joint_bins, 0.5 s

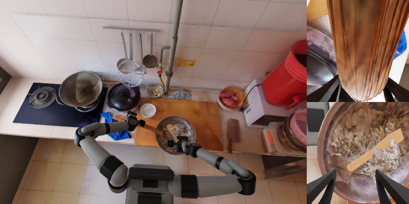R joints -97 80 -121 -134 16 25 -20, 254 -179 182, 29 23 -93, 96 -2 29, 60. L joints -78 47 -94 -115 -15 56 -59, 414 188 174, 23 31 -92, -96 25 -15, 58. Camera -82 -4 1343, 49 1 -87, 5 -100 2

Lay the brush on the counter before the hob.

143 171 87 124 5 109 140 157 133 165 124 132 125 97 146 51
